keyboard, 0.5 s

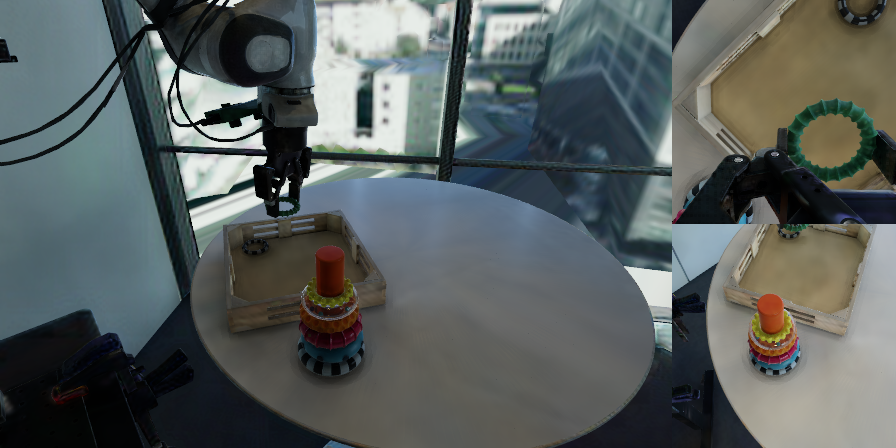R -102 317 655, -11 99 4, 46 1 89, 63. Camera 487, -1 48 88, 100 1 0

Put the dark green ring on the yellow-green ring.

> d25 r22 s54 k1 l2 x40
